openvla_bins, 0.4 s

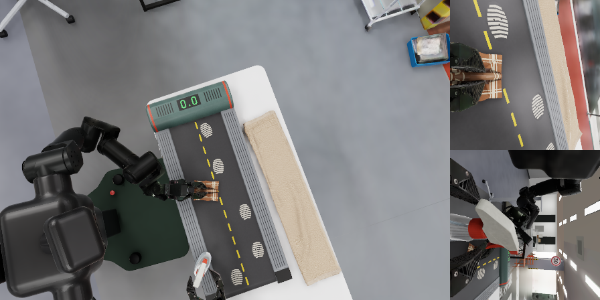R -96 451 1187, -39 -91 16, 92 -39 5, 70. L -87 176 1385, 77 11 63, -4 99 -12, 12. Camera 1477, 1 -12 -99

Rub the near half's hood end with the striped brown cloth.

128 128 128 128 128 128 189 144 173 122 129 130 143 0
